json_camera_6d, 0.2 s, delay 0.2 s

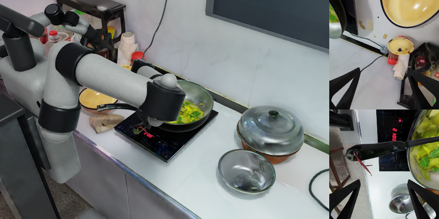R -29 37 1097, -1 77 64, 64 -49 60, 89. L -265 -264 1322, 40 43 81, -89 -4 46, 90. Camera 949, 1 -77 -64
{"right": {"position": [-0.029, 0.037, 1.097], "rotation": [-0.772, -0.409, 0.487, 0.636, -0.488, 0.598], "gripper": 0.089}, "left": {"position": [-0.265, -0.264, 1.322], "rotation": [-0.230, 0.900, -0.370, -0.888, -0.038, 0.458], "gripper": 0.090}}

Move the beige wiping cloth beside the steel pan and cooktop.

{"right": {"position": [-0.027, 0.036, 1.098], "rotation": [-0.772, -0.409, 0.487, 0.635, -0.488, 0.598], "gripper": 0.089}, "left": {"position": [-0.246, -0.226, 1.343], "rotation": [-0.238, 0.879, -0.414, -0.911, -0.053, 0.410], "gripper": 0.090}}
